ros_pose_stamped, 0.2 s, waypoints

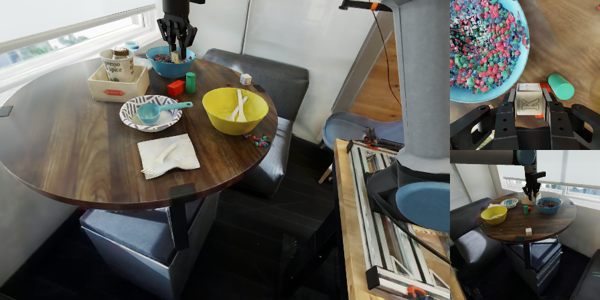R 726 -127 111, -1 0 -100, -98 20 1, 27. Camera 379 510 357, 17 -73 -67, -94 -32 11
pose: {position: {x: 0.7263, y: -0.1271, z: 0.1113}, orientation: {x: 0.632, y: -0.775, z: -0.002, w: 0.003}}
gripper: {position: 0.0273}

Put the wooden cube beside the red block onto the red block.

pose: {position: {x: 0.7083, y: -0.0765, z: 0.1049}, orientation: {x: 0.647, y: -0.762, z: 0.001, w: -0.001}}
gripper: {position: 0.0000}
